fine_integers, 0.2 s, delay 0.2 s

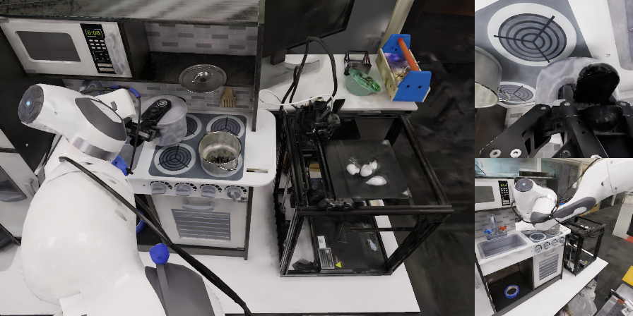R 706 208 614, 57 -30 -77, 45 89 -1, 31. Camera 94 -45 1249, 64 1 -77, 3 -100 1
70558,20802,61364,5713,23937,-2181,3081

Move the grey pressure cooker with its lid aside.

75519,22762,60568,8284,23265,-2995,2
